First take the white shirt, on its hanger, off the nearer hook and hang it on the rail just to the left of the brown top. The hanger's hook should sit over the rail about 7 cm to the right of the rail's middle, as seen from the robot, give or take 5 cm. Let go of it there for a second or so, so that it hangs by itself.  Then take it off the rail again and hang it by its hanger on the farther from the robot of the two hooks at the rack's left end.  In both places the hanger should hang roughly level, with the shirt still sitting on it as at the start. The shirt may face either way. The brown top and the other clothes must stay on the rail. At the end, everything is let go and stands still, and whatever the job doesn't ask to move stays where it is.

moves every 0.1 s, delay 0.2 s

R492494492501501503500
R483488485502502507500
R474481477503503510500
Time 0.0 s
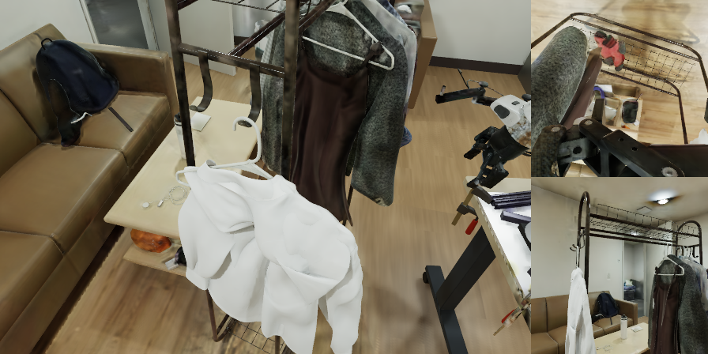C544 R627662416476594524478519404088e761578406

R467476472504504512500
R466476474504505512500
R464475476505505512500
R462475477505505512500
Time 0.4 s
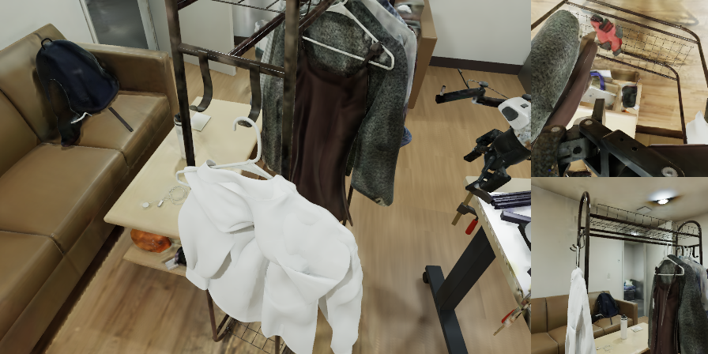C544 R622658408468591527475519405088e760578404

R460474477505505513500
R468480484504505510500
R468480483504505510500
R467478481504505511500
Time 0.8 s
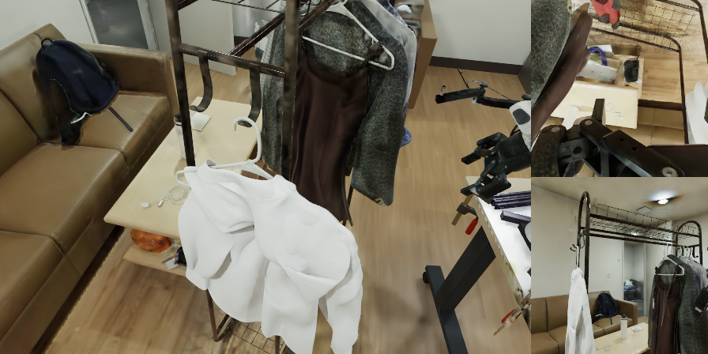C544 R613651400458585532469520407088e757577400

R463474477504505512500
R470479483503504510500
R468479482503504510500
R466478481504504511500
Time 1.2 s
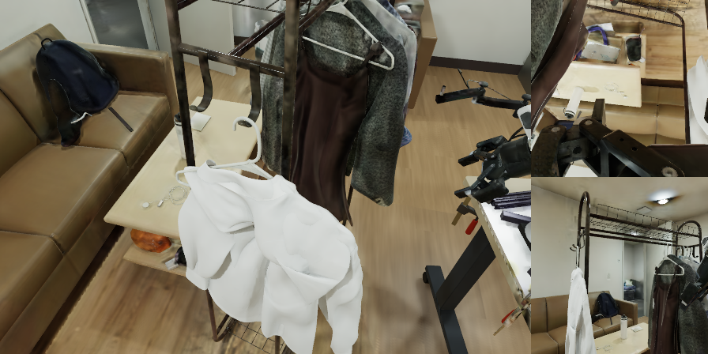C544 R605646393451579536464519409088e753576395

R462475476504504513500
R469480481503504510500
R468479480503504510500
R466476479503504511500
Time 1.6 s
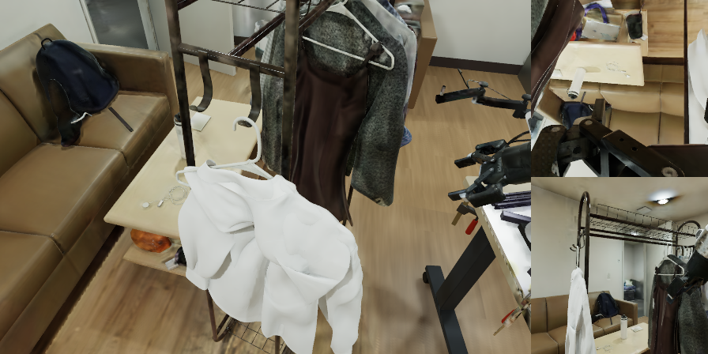C544 R598641387444573540459518411088e748576390

R462473475504504513500
R469479481503503510500
R468478480503503510500
R466476479503504511500
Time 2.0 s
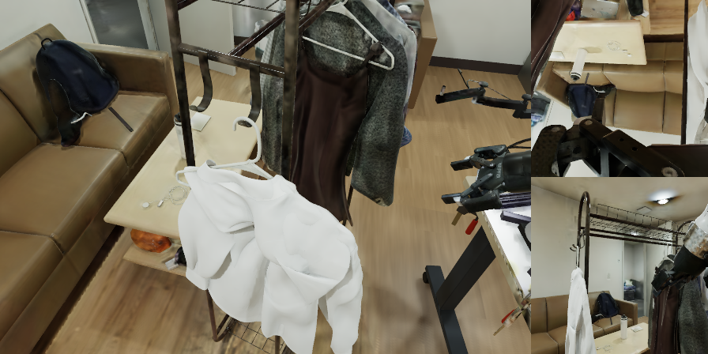C544 R590635380439565545454517413088e743576385

R462473475504505513500
R469478481503504510500
R470477481503504510500
R469474480503505511500
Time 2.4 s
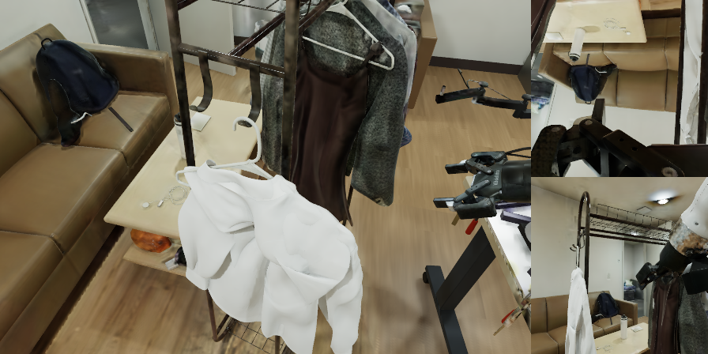C544 R582630373433557548451515414088e738577380

R466471476504506513500
R473476482504505510500
R472475482504505510500
R471472481505506512500
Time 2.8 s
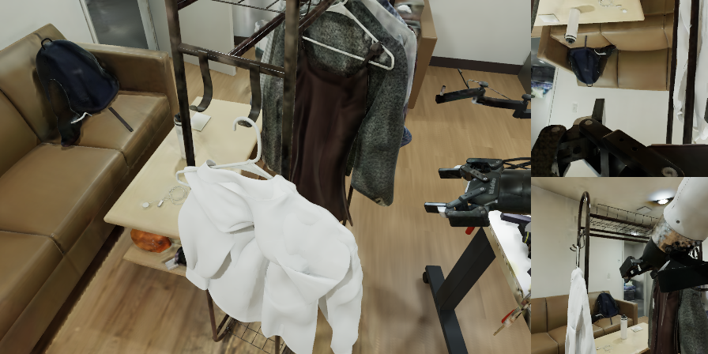C544 R574625366429549551448511416088e731579374

R467468478506507514500
R474473484506506512500
R474472483506507512500
R474472482506507513500
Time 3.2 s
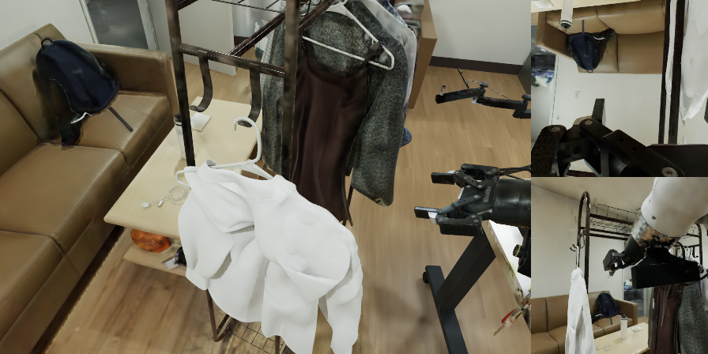C544 R566619359426542553445507417088e725582368

R472471480506507513500
R474473482506506512500
R477477484506506511500
R481480487505506510500
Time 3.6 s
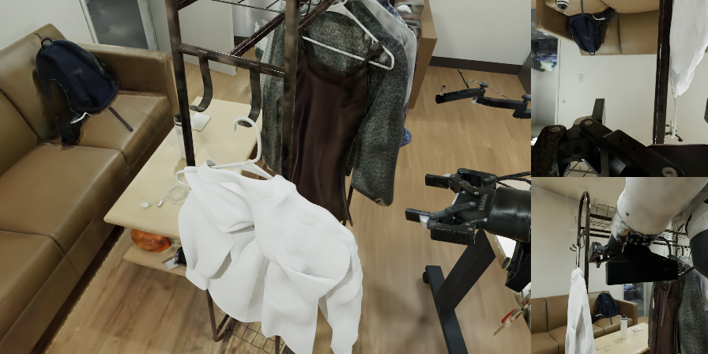C544 R559613353424533556442505419088e719587361

R484483489504505509500
R486486490503505507500
R488488492502505506500
R489489493502504506500
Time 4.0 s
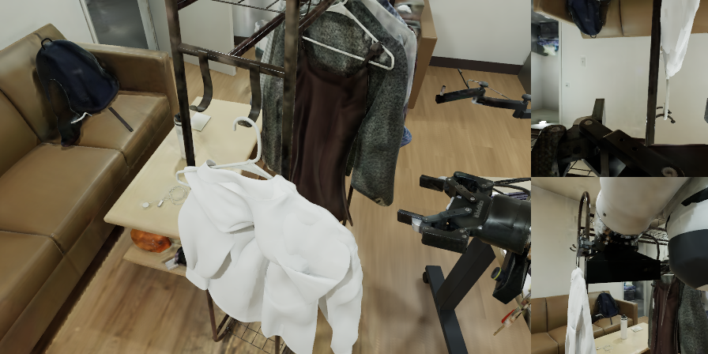C544 R554609349423525559439503420088e715592356

R490489494502504505500
R490490494502504505500
R490491494501504505500
R492492496501504504500
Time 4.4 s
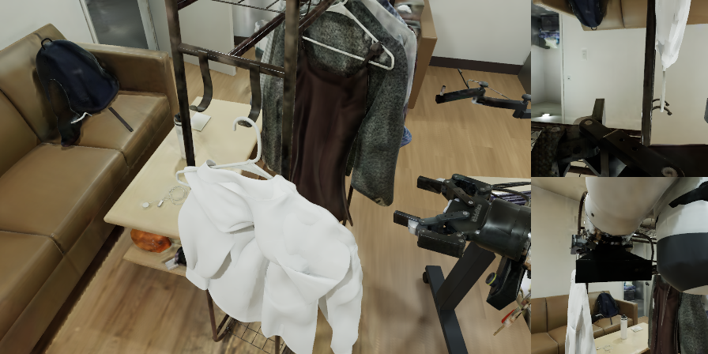C544 R552607347423522561438502421088e712595354

R494494498501503503500
R496495499501503503500
R497495499500503502500
R497495500500503502500
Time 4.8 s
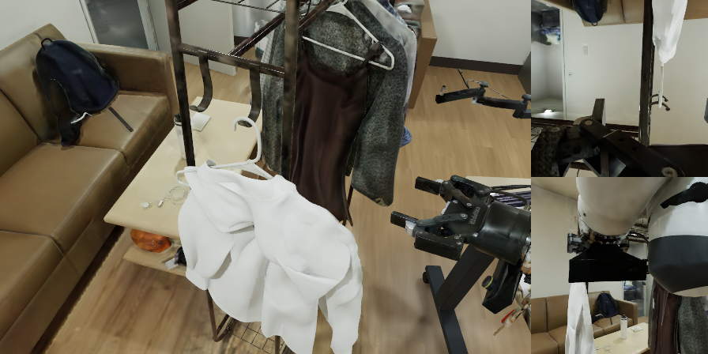C544 R551606346424520561438502422088e711596353

R497495500500503502500
R496496500
R497498499
R498499499
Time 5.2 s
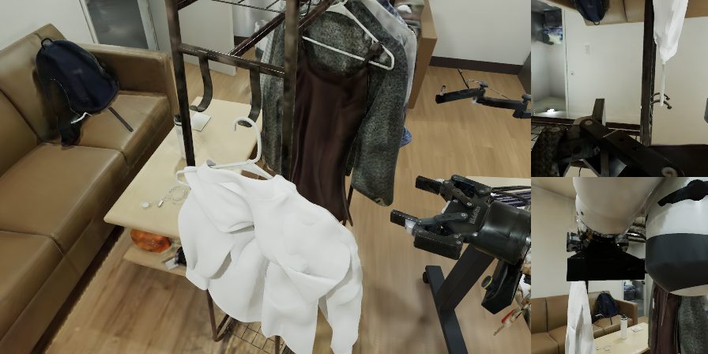C544 R550606346424519562437501423088e710597352

hold
hold
hold
hold
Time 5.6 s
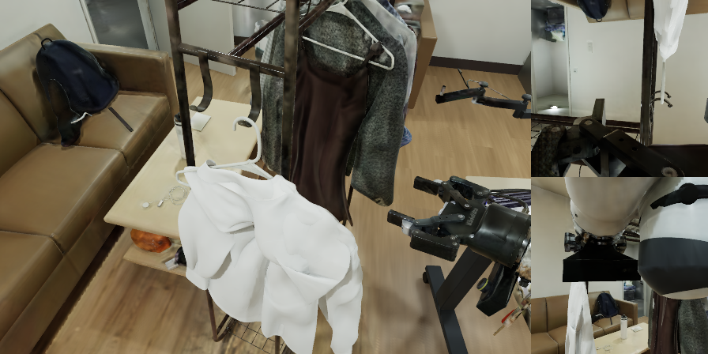C544 R549605345425518564435501424088e709598351

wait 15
R498513499499498498500
R495525498497496496500
R489538498495494493500
R484546497493491490500
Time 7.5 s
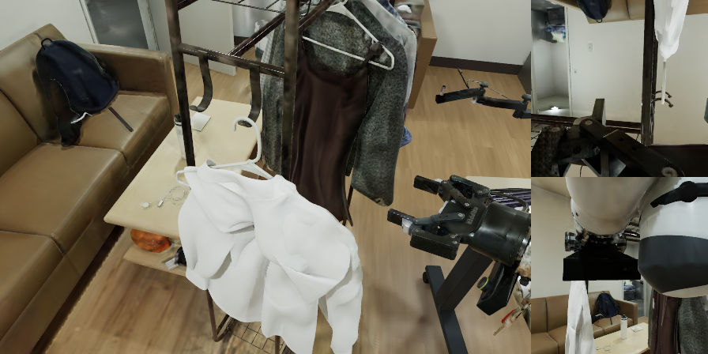C544 R549606346425519563435500424088e709598352

R482545498493491490500
R477543501492489489500
R473542503492488487500
R476535503493489488500
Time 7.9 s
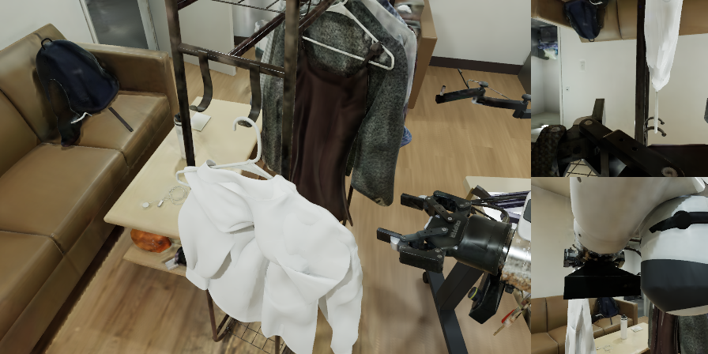C544 R547618345424528558439500420088e707597353

R473531506493488488500
R472527506492488487500
R469525509494490490491
R466522511496492493491
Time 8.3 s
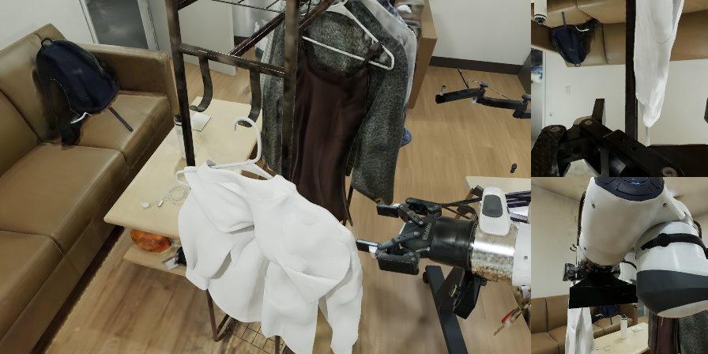C544 R540629348423540550446500416088e701595356

R464519511499494497494
R462518510500495499500
R467515506501496500500
R472511503502497500500
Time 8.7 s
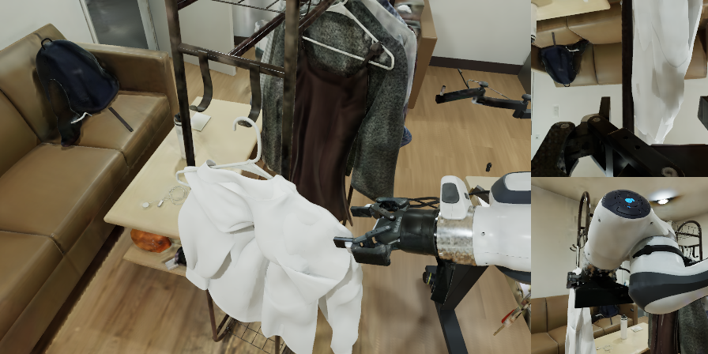C544 R532636353424548543450499413079e694594360

R478507499503497501492
R482504496503497501492
R485502495503497501487
R487501495503497501493
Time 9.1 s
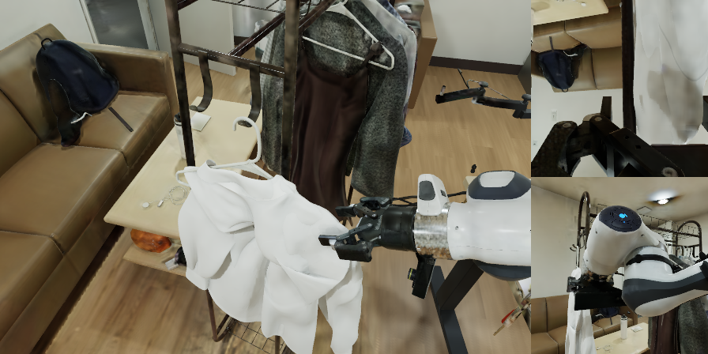C544 R527639356424549542450498413074e689595361

R488501496503497501500
R488501496503497501500
R488501496503497501500
R490501497503498501500
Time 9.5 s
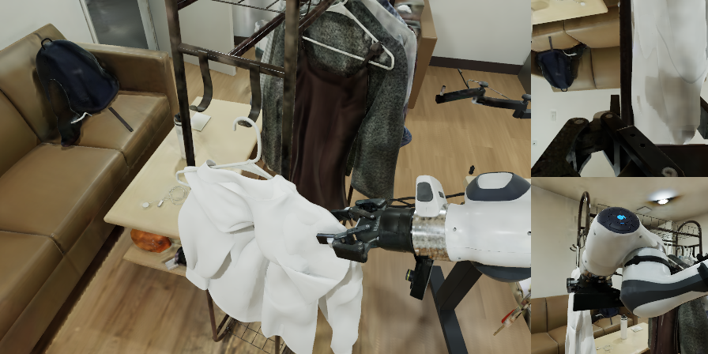C544 R526639356424549542451498413064e688596361

R492501498
R496500498
R499499499
hold
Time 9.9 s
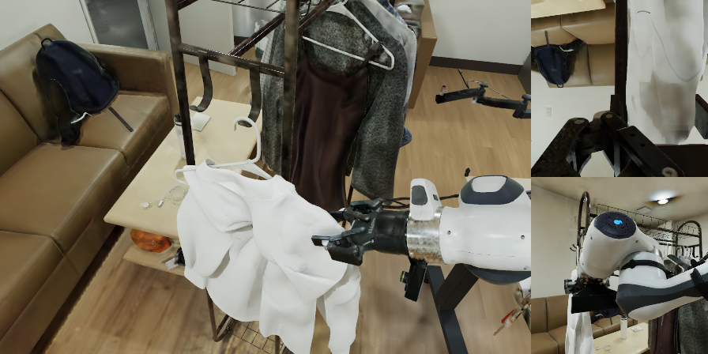C544 R523640355423547542452500412064e686598360

R501498501499500500460
R502498501499500500460
R502499502499500500460
R502499502500500500460
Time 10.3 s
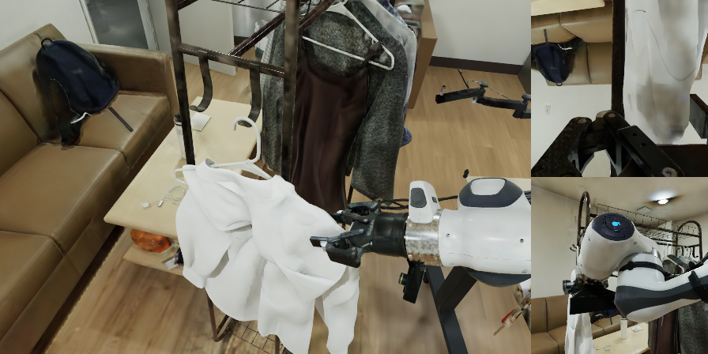C544 R523640354422547542453501412056e686599360

R502499502500500500460
R502499501500500500470
R502500501500500499479
R502500501500500499484
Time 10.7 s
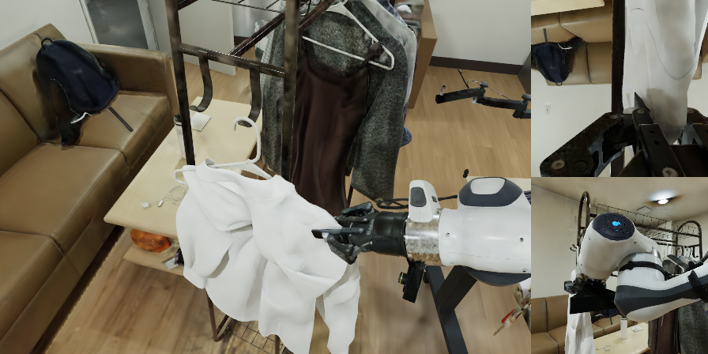C544 R523640355422547542453500412019e686599360

R502500501500500499485
R502500501500500499485
R502500501
R502500501
R502500501
R502501500
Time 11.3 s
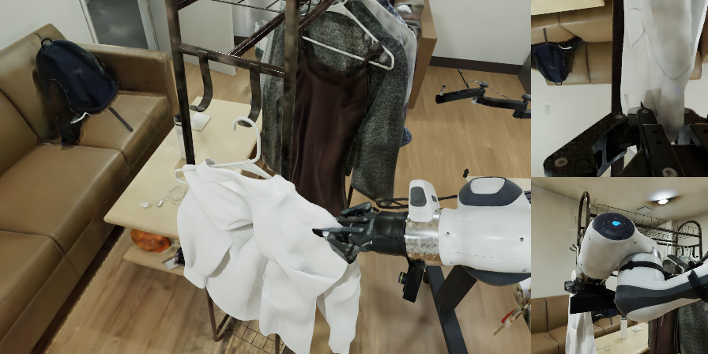C544 R523640355422547542453501412015e686599360

R502493500
R502485500
R502480499
R502476498
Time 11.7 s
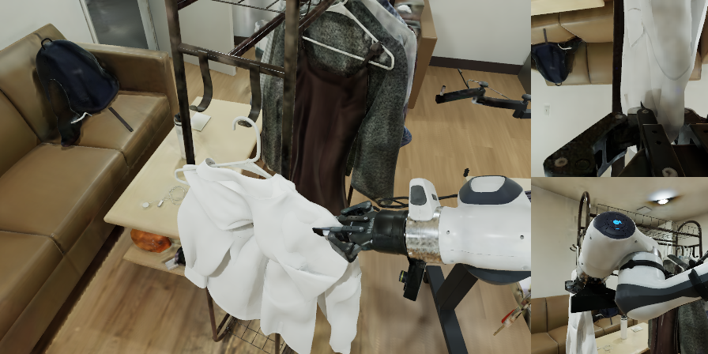C544 R523639355422547542453501412015e686598360

R500477495
R497479491
R494483485501500502490
R491488479
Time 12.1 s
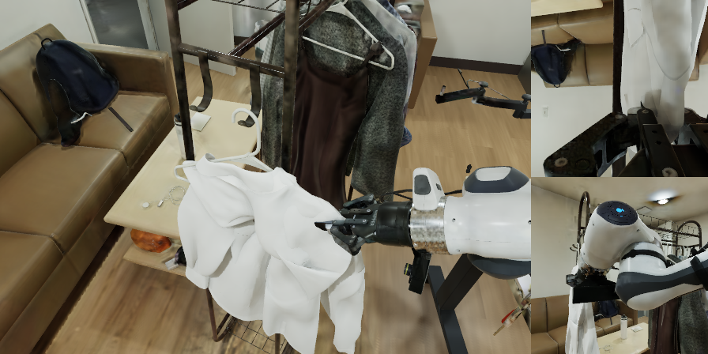C544 R524634355422548540454500411015e687596362

R490492475502498502490
R489494474502498502490
R489495477502498502490
R490496481503498502490
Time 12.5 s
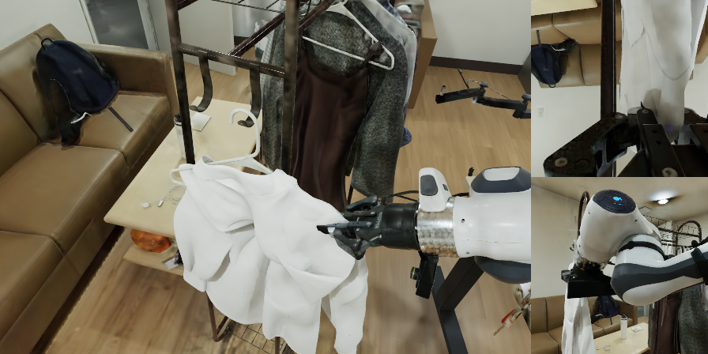C544 R524632350421549538456499410015e687596362

R492496484503499502490
R493496486503499502490
R494496486503500502490
R495496487502500502490
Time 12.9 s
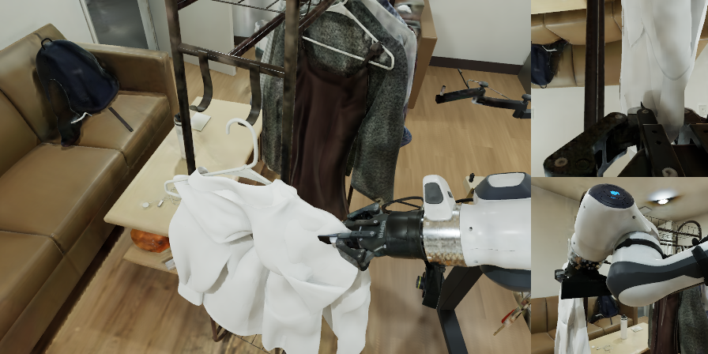C544 R524632345420549535459499409015e686597362

R496497486502500503490
R496497487502500503490
R496497489503500503490
R495496492503501503490
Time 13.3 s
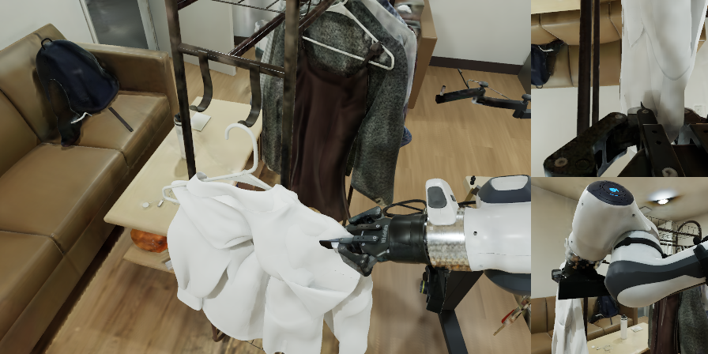C544 R524632342420549534461499408015e687597361

R494496494502501503490
R493496496502501503490
R493495496502501503490
R493495496502501503490
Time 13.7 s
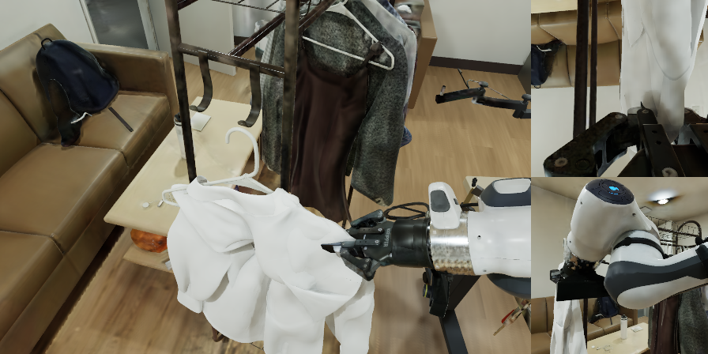C544 R525632340420549534461499408015e687597361

R493496497502501503490
R494497499502501502490
R495498501
R497498502
R499498502
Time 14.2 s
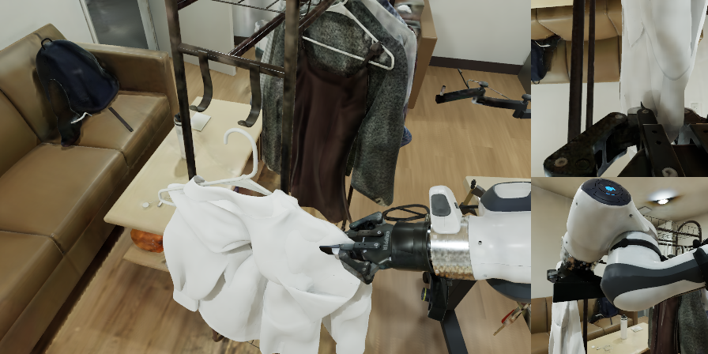C544 R523631339419547534461500408015e686598360

R501498501
hold
hold
hold
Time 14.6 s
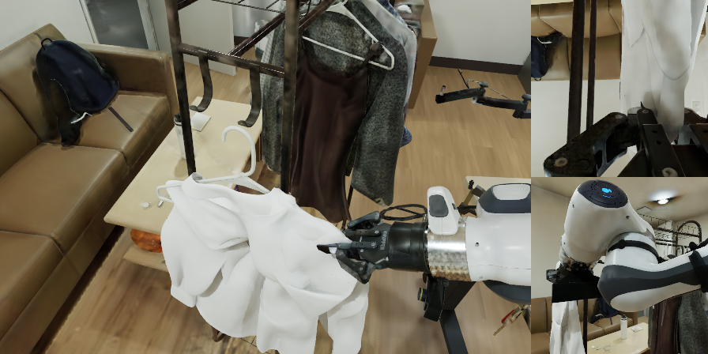C544 R522631340419546535461501408015e686600359

hold
hold
hold
hold
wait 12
